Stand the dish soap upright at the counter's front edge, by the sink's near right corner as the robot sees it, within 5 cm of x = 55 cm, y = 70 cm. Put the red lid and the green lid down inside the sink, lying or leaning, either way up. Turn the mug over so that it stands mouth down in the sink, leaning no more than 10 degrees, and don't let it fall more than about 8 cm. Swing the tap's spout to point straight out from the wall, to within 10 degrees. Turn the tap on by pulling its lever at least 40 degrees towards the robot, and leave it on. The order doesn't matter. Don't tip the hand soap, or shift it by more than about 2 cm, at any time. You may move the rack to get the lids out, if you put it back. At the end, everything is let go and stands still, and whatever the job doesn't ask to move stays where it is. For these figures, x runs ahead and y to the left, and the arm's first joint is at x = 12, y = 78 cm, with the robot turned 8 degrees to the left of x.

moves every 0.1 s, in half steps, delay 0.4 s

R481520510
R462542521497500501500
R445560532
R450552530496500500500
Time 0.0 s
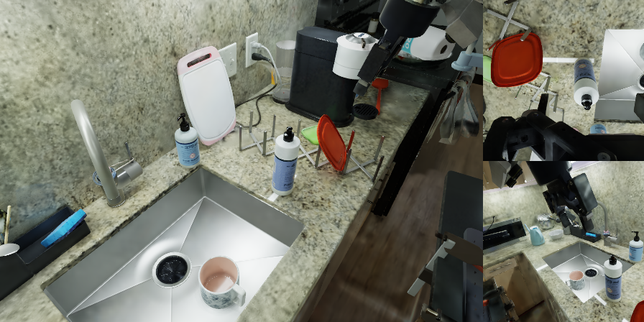C541 R560567388487597520438508422087e637454295

R445556536496498500500
R440556543495498502500
R434562547495498502500
R449548542
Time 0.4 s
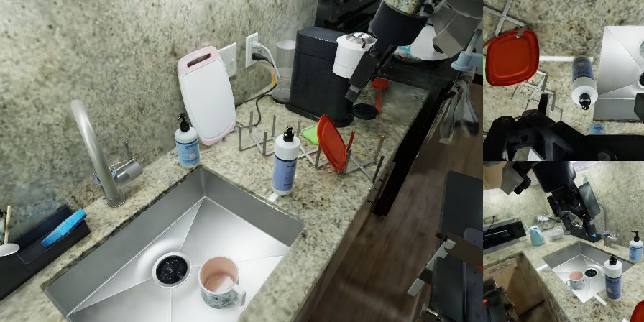C541 R556572389487597519438507422087e633454299

R446552543496496500500
R442556544
R437558546
R446550539497496501500
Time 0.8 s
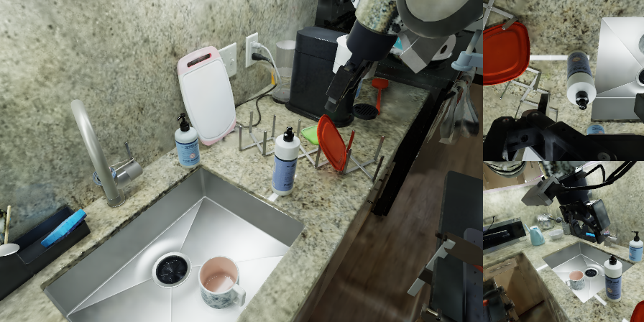C541 R549580393486598517438504422087e622455307

R449546536
R455540532
R458532531
R464528527499496504500
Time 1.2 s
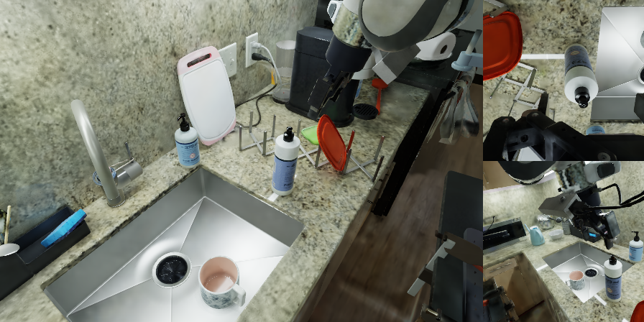C541 R542588397485598515438503421087e612458314

R467524524
R474520522
R479516522
R479514520
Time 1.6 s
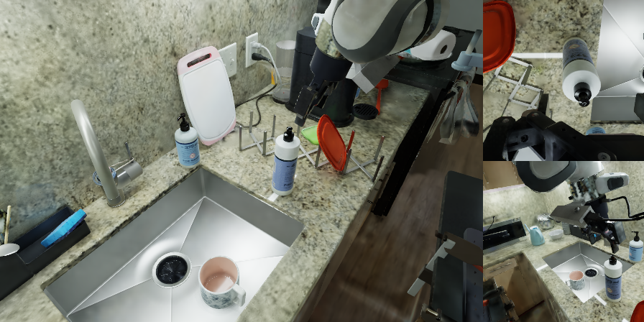C541 R537594400485598514438502421087e604461319

R480514518
R480514518497498501500
R485510516
R488506515
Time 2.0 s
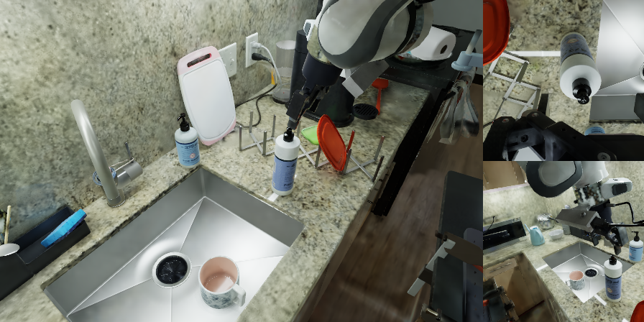C541 R533597402484598513439501421087e600464322

R493502512
R494500509
R495500507
R496500505
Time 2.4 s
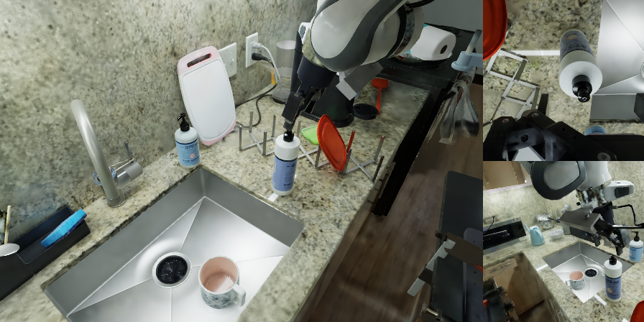C541 R532599403485598513439501421087e599465323

R497500503
hold
hold
hold
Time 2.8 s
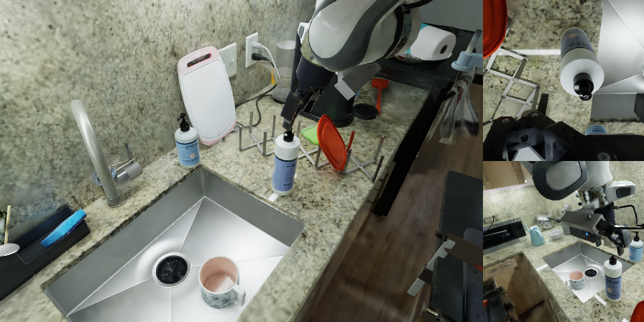C541 R531599404484598513439501421087e598466324

hold
hold
hold
hold
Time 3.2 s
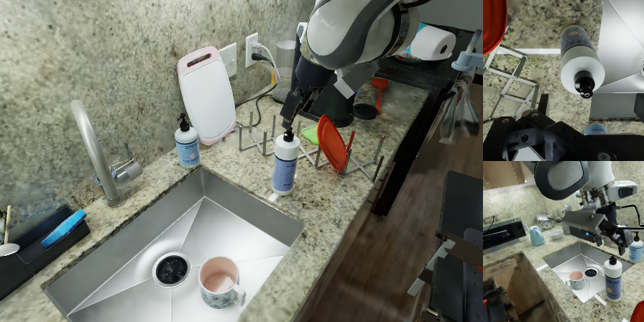C541 R531599404484598513440500420087e598466324

R495528502
R489556506
R486576509
R486568514
R486564518
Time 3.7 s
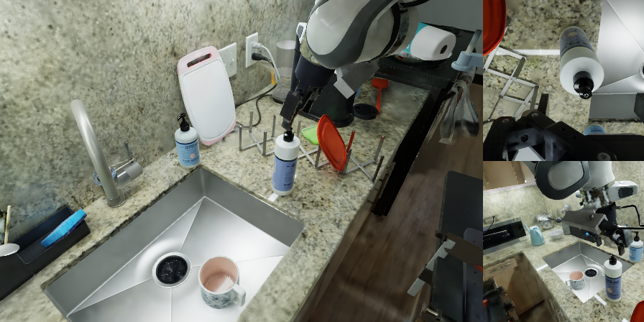C541 R531599404484598512440500420087e597466325

R486554520506500502500
R486544520506500502500
R486538518506500502500
R487532516507500503500
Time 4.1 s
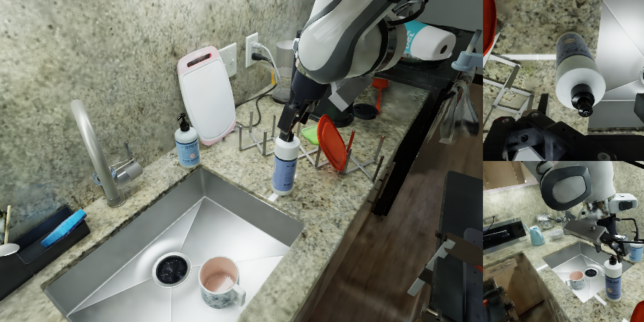C541 R530608403485598510440499420087e594470328

R488526515507500503500
R490524513506500502500
R491522512506500502500
R493520512505500504500
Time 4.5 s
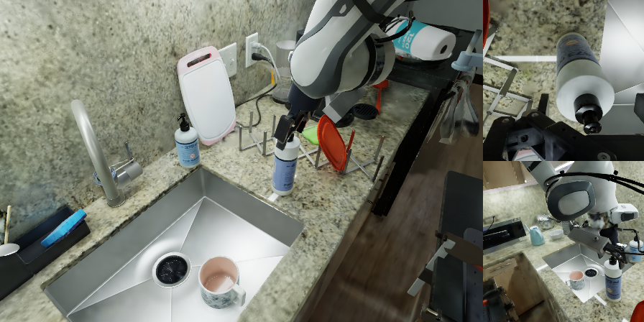C541 R529614404485598510440499420087e590474332

R493518512505500504500
R495512513506500502500
R496508511506500502500
R494504510507500503500
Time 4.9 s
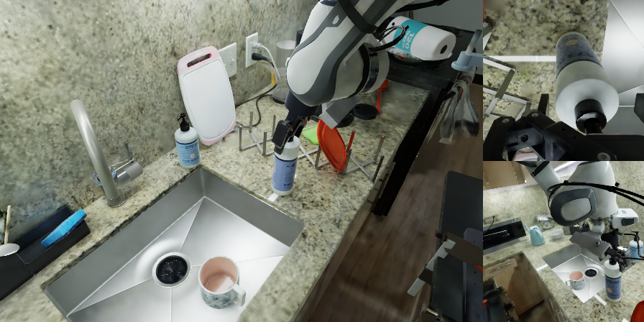C541 R528618405485598510440499420087e588476334

R496502509507500503500
R497500507506500502500
R499500508506500502500
R500502506
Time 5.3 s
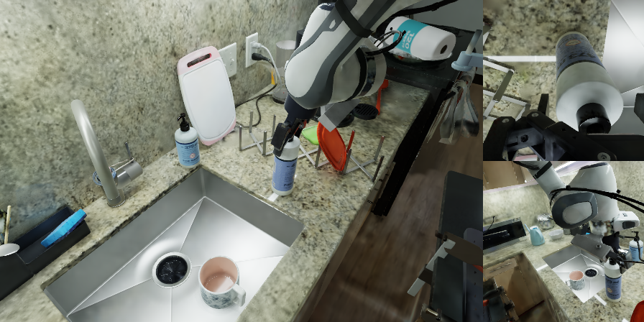C541 R527620405485598509440498420087e588477335

hold
hold
hold
R501498496
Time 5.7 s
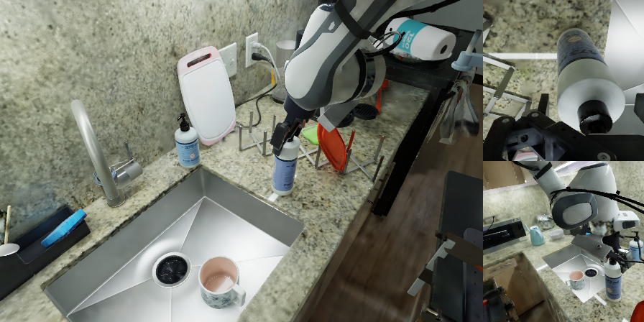C541 R527620406484598511440499420087e588478335

R501498496
R501498496
R503498497
R503496497
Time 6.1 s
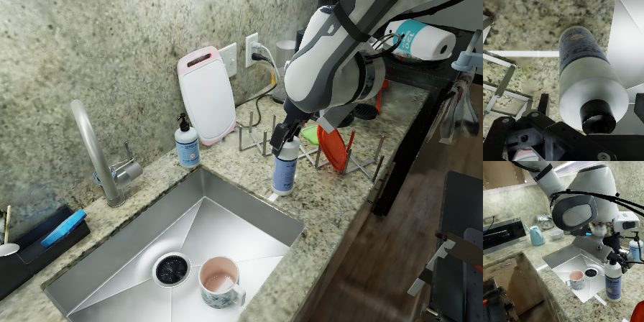C541 R527620407483598512440500420087e587478335

R503496499
R501496498
R501496498
R501496498
R501496498
R501496498
R501496498
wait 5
R500500500500500500460
R500500500500500500460
R500500500500500500460
R500500500500500500460
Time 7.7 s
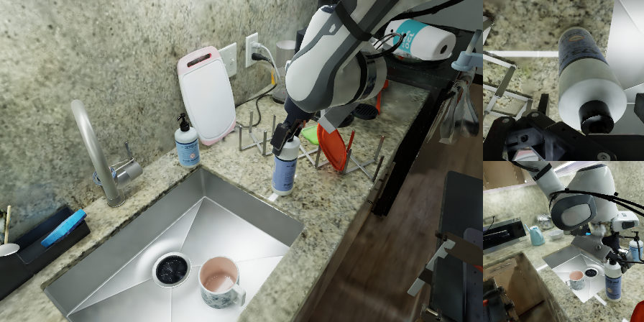C541 R527620406483598512440500420087e588478335

R500500500500500500460
R500500500500500500460
R500500500500500500460
R500500500500500500460
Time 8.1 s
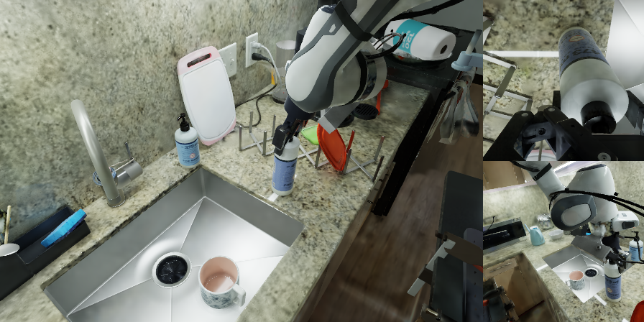C541 R527620406483598512440500420063e588478335

hold
hold
hold
hold
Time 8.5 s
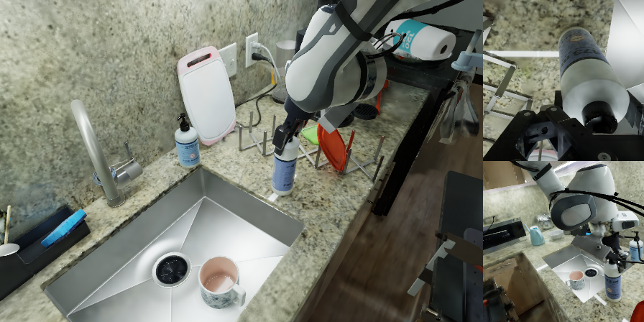C541 R527620406483598512440500420061e588477335

R513478488
R527456474
R545452455
R562452440
R562462440
R568472436
R569480434
R569484434
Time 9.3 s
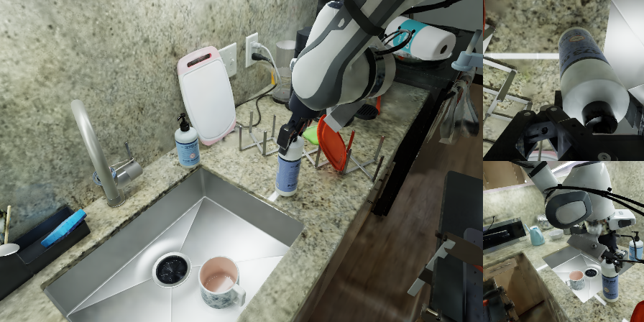C541 R530617403483598512440499420061e590474333

R571486433
R568486436
R562484445
R549482457
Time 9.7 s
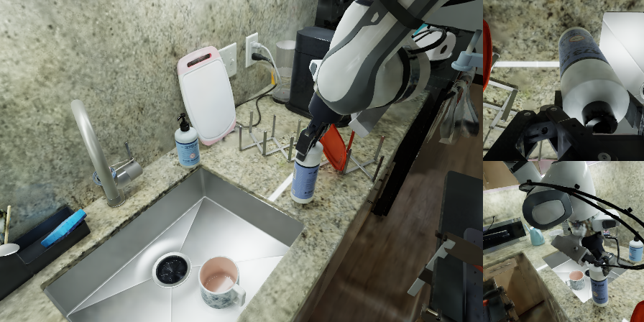C541 R540615393484598511440499420061e596468327

R535492471
R522502483
R514510491
R510512497
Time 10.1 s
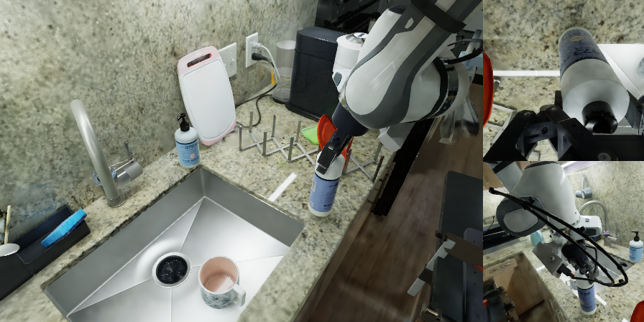C541 R550615383484598511440499420061e601464324

R506514500
R503516503
R500518504
R500520504
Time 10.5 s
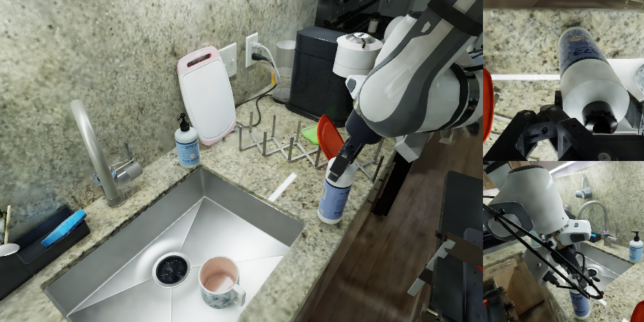C541 R555616379484598511440499420061e604463323

R500518506
R496514509
R494508510
R491504512
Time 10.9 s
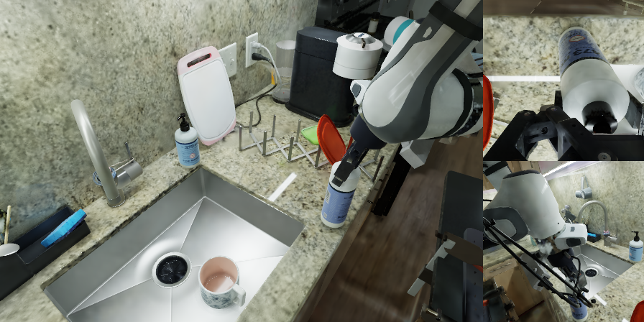C541 R556618377484598511440499420061e604463324

R490502513
R490502513
R491504512
R492504510
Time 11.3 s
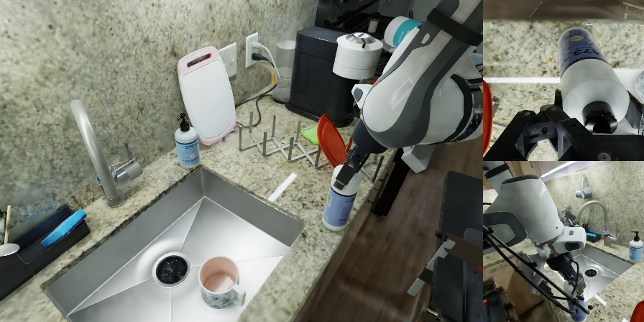C541 R557619376484598511440499420061e604464326

R493504508
R493502506
R497500503
hold
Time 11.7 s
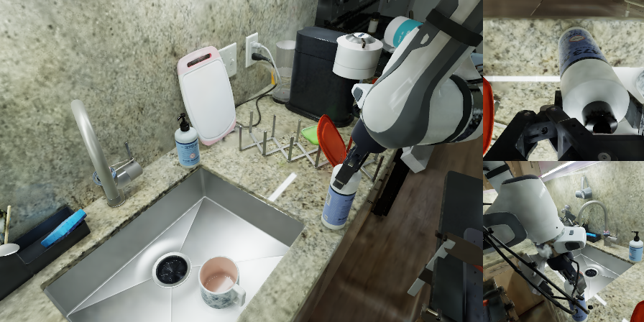C541 R557619377484598512440500420061e604464326

hold
hold
hold
R501500498500500500526
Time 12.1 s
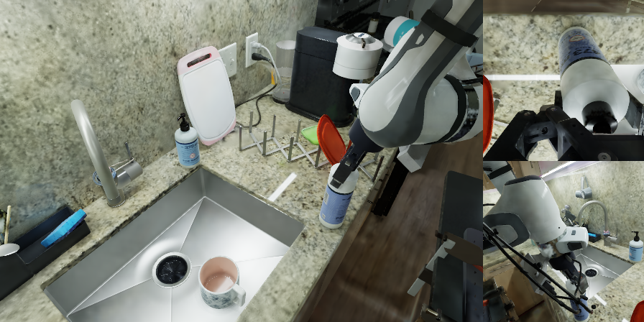C541 R556620378483598512440500420061e603465327

R501500498500500500526
R501500498500500500526
R501500498500500500519
R501500498500500500510
hold
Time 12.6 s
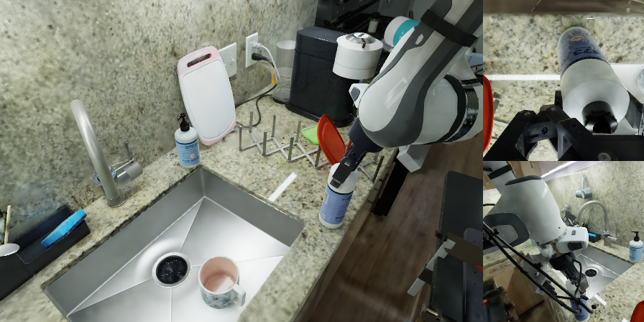C541 R556620378483598512440500420064e603465327

hold
hold
hold
hold
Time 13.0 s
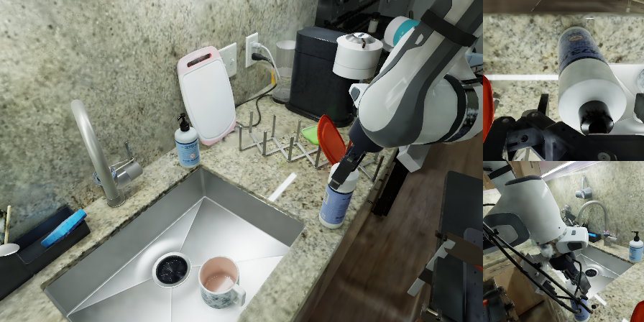C541 R556620378483598512440500420087e603465327

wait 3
R485470505
R470438512
R448426506497500497500
R428420491493502495500
R418442468490504494500
R418470453488506491500
R444490461490506492500
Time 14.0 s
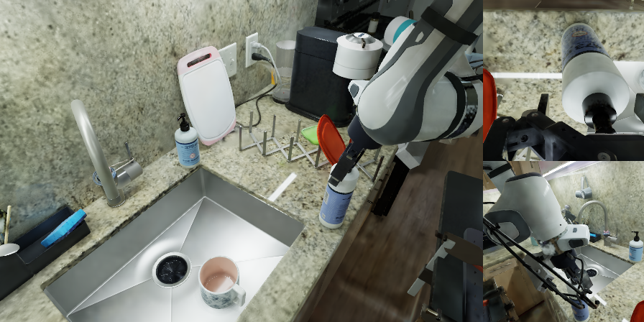C541 R555617380484598514441501420087e603464325

R450512459492506488500
R452528458491508486500
R445540453491508486500
R436550449489506485500
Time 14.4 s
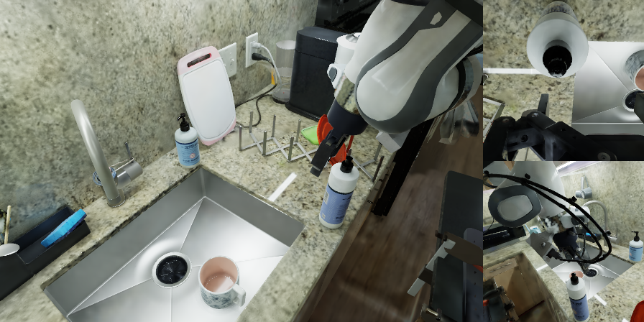C541 R543609376485598511441500419087e603461317

R436558449491506484500
R434560450491506484500
R451548466492506486500
R453550467492506486500
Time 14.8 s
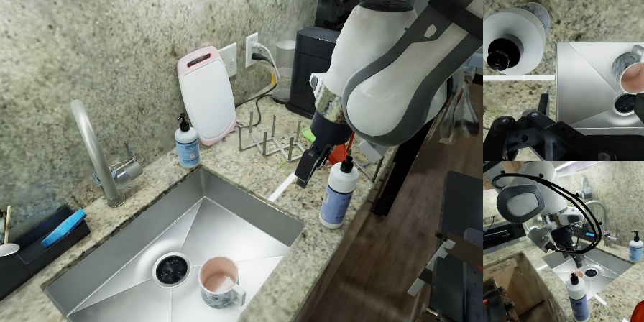C541 R535611369488599507440499420087e598463316

R453554467492506486500
R447560460493506484500
R440570455493506484500
R441578453493506484500
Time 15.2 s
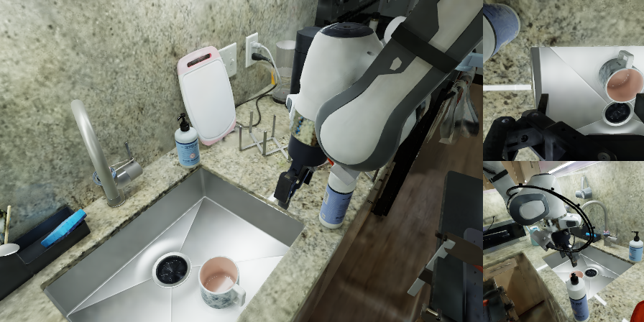C541 R526618361493600504439498421087e590467316

R442582456492506486500
R446588462494506487500
R449590465494506487500
R449592465494506487500
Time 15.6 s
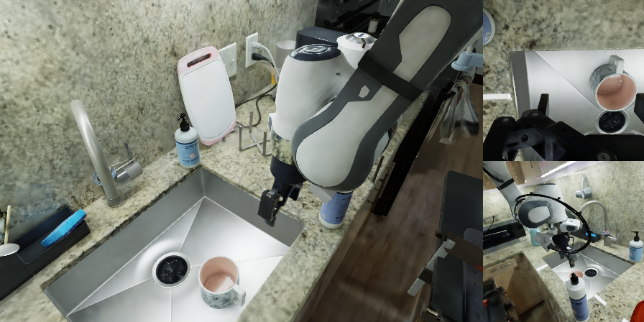C541 R519626355497600500438498421087e582472316

R463570475495506490500
R465572475495506490500
R465576475495506490500
R463580473495506490500
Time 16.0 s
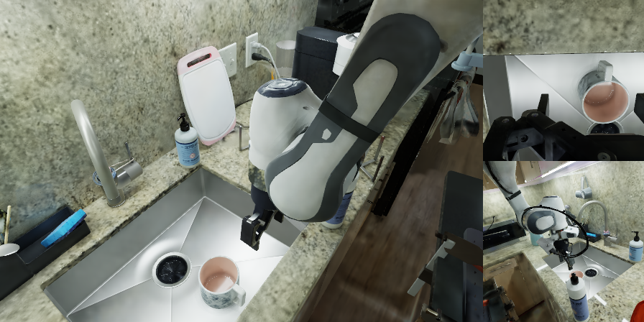C541 R512637348500600498438498422087e573481317

R468570477497506490500
R472566478497506490500
R475558482499506491500
R477552482499506491500
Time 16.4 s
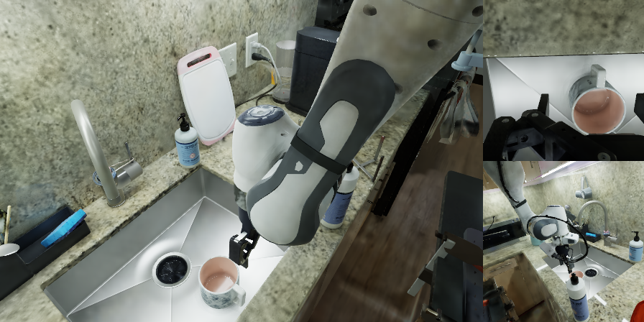C541 R507646344502600495438498422087e566489318

R481546484499506491500
R484540485499504491500
R487534489499504491500
R490528492499504491500
